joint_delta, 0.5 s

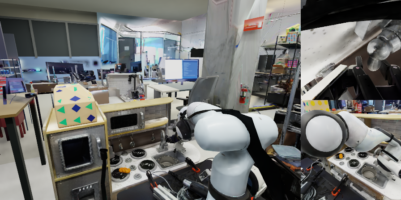R joints -14 95 -21 -42 115 128 -83, 808 -206 48, 76 43 -48, -9 81 59, 30. Camera -315 433 769, 88 -40 -26, -41 -91 0

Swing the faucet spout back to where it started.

R502497499498501501501501
